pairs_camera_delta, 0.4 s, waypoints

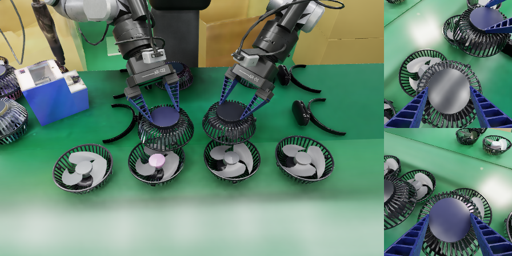R -69 -36 676, 41 91 -4, -86 37 -36, 72. L 104 -50 707, -54 82 18, -66 -55 52, 72. Camera 610, 0 -69 -72

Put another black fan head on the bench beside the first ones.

R: position x=+49 y=-65 z=+104 rotation rx=+0.2 ry=-14.6 rz=-15.5 grip=-12 | L: position x=-8 y=-106 z=+130 rotation rx=-0.1 ry=+3.4 rz=+3.3 grip=-12
